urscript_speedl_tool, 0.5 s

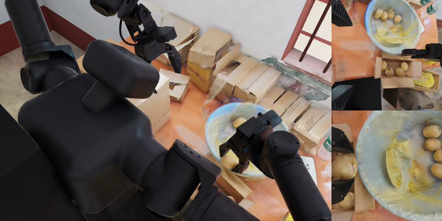R 219 850 443, -9 98 16, 57 18 -80, 53. L 9 665 621, 39 88 -27, -69 8 -72, 108. Camera 1011, 0 79 62, 100 0 0

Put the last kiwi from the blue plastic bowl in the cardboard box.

speedl(in_tool([-0.077, 0.024, 0.041, -0.06, -0.05, -0.16]), a=5) # right
rq_move(146) # right
speedl(in_tool([0.000, 0.000, 0.000, 0.00, 0.00, 0.00]), a=5) # left
rq_move(0) # left
